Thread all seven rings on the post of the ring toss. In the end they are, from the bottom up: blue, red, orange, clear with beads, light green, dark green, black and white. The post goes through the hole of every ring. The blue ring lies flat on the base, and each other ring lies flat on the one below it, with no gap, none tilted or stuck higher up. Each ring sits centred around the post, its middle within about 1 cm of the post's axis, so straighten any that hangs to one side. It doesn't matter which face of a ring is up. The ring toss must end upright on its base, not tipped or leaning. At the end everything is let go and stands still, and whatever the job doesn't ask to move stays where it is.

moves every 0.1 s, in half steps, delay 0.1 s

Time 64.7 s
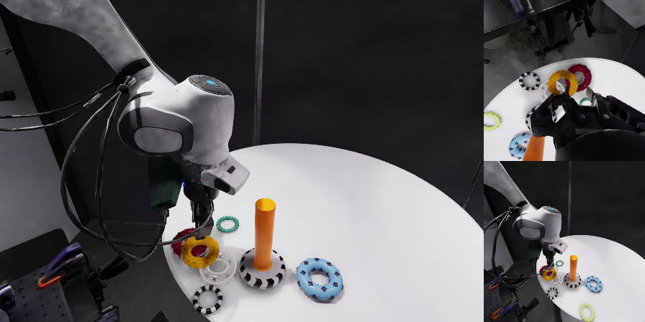C529 R473612363484598512469483593048e408464321

R498530499
R499534502
R500534504
R499532506
R498530508
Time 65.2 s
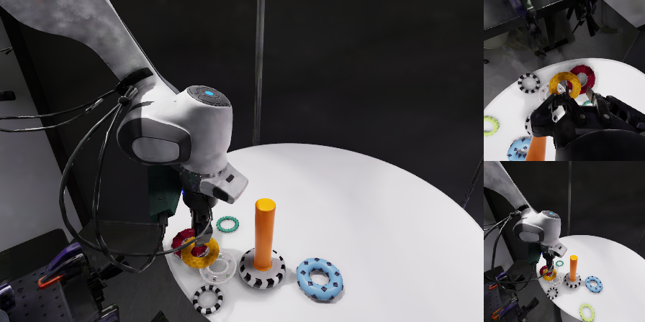C529 R472616362484598513469483593048e410465322

R498526508
R499526511
R499526511
R499522511
R500516509
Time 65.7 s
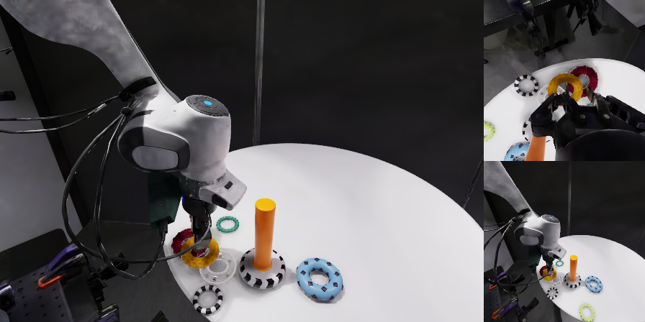C529 R472620362484598512469483594048e413467324

R503512508
R504508509
R504506509
R504506509
R504504509
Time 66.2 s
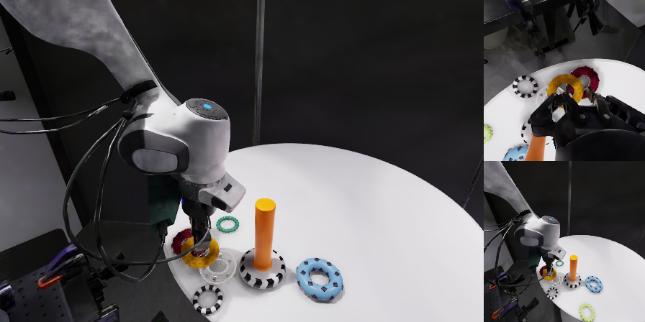C529 R471621362484598512469483593048e414467325

R505504507
R504502504
R504502502
hold
hold
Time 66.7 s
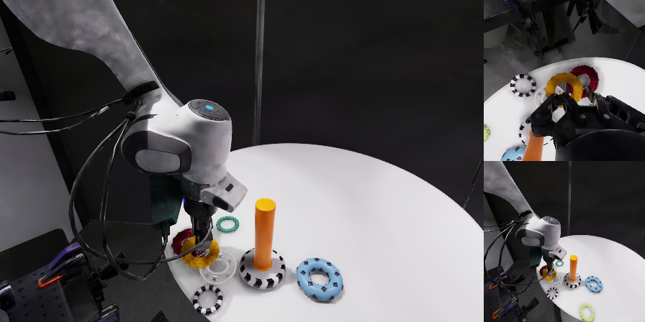C529 R472622363484598512468483593048e414468326

hold
hold
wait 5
R498498499500500500460
R498498499500500500460
R498498499500500500460
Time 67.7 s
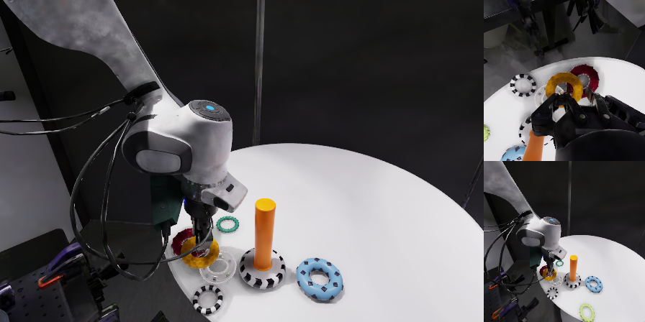C529 R472622363484598512468483593040e415468326

R498498499500500500465
R498498499500500500474
R498498499500500500475
R498498499500500500475
R498498499500500500475
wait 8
R498492499
R498486499
R503474504
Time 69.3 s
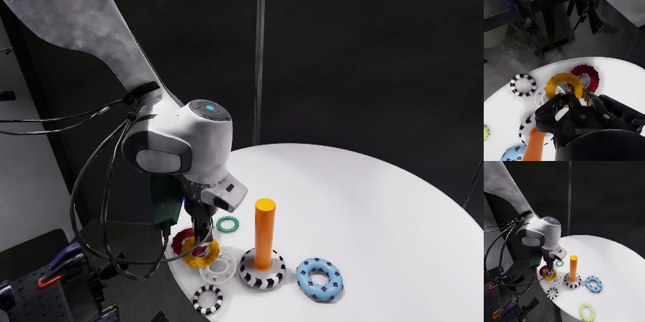C529 R472622363484598512468483593025e414468326

R507464508498502499490
R530460521494502495490
R549458536489504490490
R569472550486506488490
R580488560486508488490
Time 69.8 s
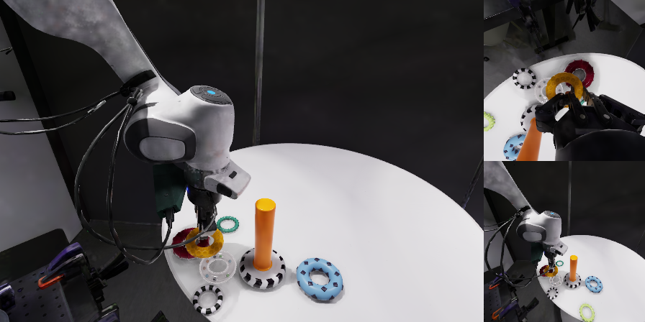C529 R476616366487599511468485594025e412466325

R586504561486508488490
R592522557485508490490
R598536554486506493490
R603542554486506493490
R586540543487504494490
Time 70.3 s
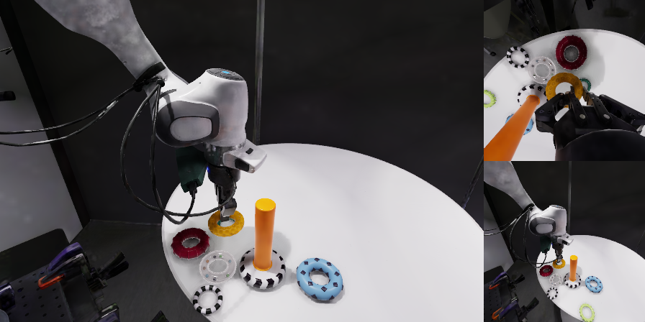C529 R488613377495600507471492595025e415469329

R587540541488504496490
R590540543488502496490
R596540546488502496490
R580536537490502497490
R572544534490502497490
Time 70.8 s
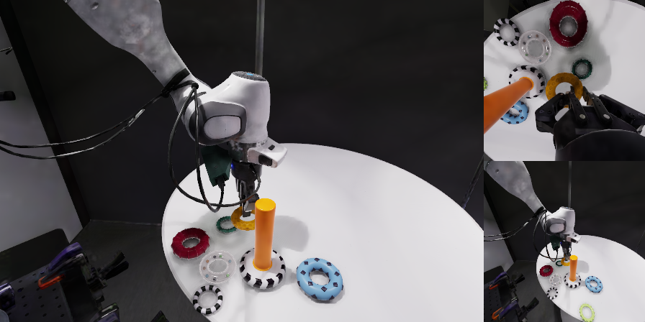C529 R500615384497600505472495596025e422476336

R564548528490502497490
R559550525490502497490
R555548521492502498490
R546548516492502498490
R537546512492502498490
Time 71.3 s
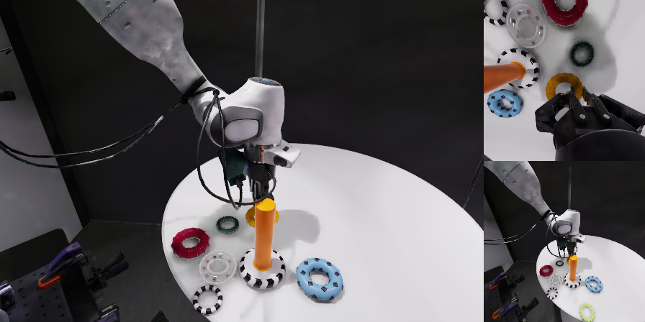C529 R510620389499600504472496596025e428483341

R530544508492502498490
R526542506494502499490
R522538504494502499490
R519540503494502499490
R517540502494502499490
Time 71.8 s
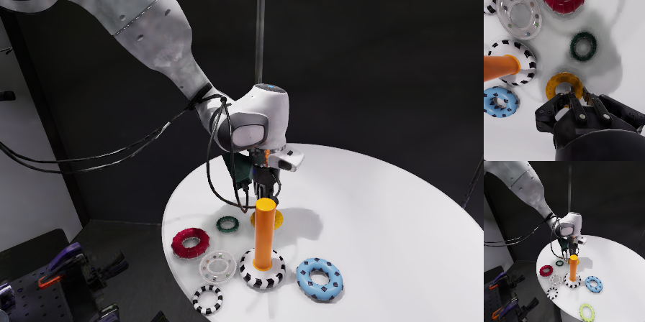C529 R513623391499600503472497596025e431487343

R515538501494502499490
R515534501
R513528500
R513524500496502498524
R513522500496502498524
